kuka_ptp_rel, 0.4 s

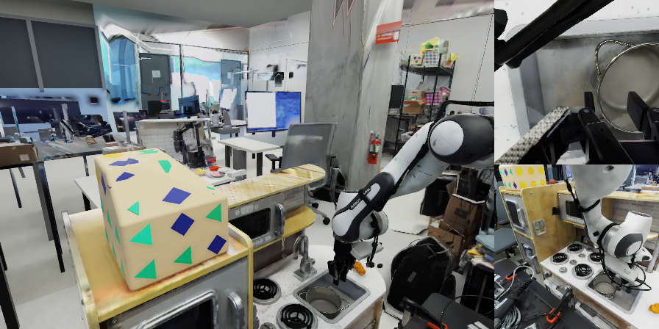R joints -27 59 10 -94 -9 151 -12, 610 -178 56, -2 8 -100, 3 100 8, 35. Camera 124 598 737, 78 -57 -27, -59 -81 0

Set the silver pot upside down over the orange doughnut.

PTP_REL {A1 0.29, A2 1.86, A3 -0.22, A4 1.41, A5 -0.12, A6 0.51, A7 0.35}
GRIP(35.1)
